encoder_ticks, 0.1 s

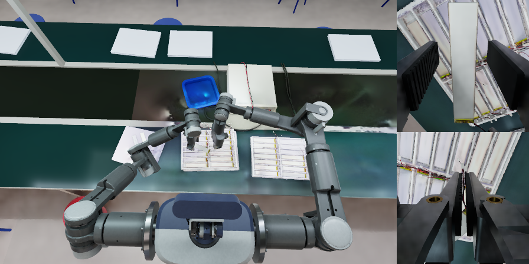R joints 0 90 2 -75 90 92 147, 412 -67 157, -1 -1 -100, -95 -31 1, 3. L joints -136 -106 150 -92 -40 122 -145, 425 43 144, -1 -3 -100, 91 -42 1, 45. Camera -19 22 1275, 42 0 -91, 2 -100 1
2053,3078,2068,1197,3073,3097,3719,3,503,838,3750,1002,1597,3437,394,45

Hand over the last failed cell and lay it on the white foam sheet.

2053,3078,2068,1197,3073,3097,3719,0,503,838,3750,1002,1597,3437,394,44
